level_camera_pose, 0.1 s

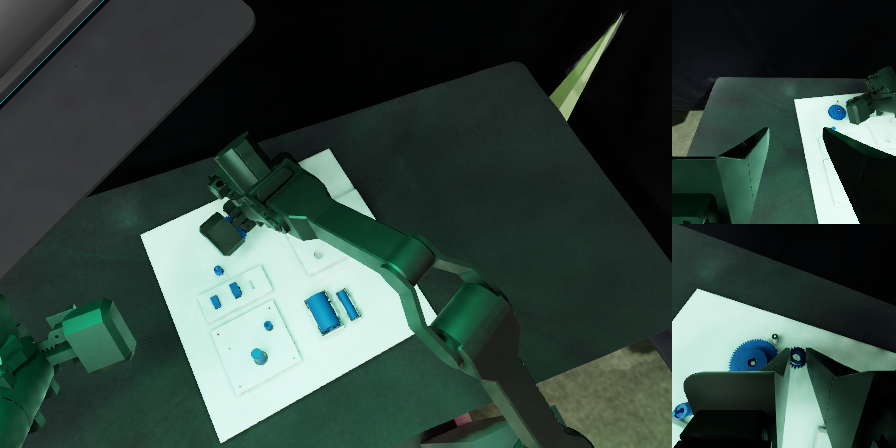R -176 699 377, -49 77 42, 66 0 75, 12. L -314 475 115, -27 66 70, 93 -1 36, 50. Camera 757, -2 90 43, 100 2 0
R456675344451577542566500575012 L421619279473566570593499536050

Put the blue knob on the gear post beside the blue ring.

R450673342448576537559501581000
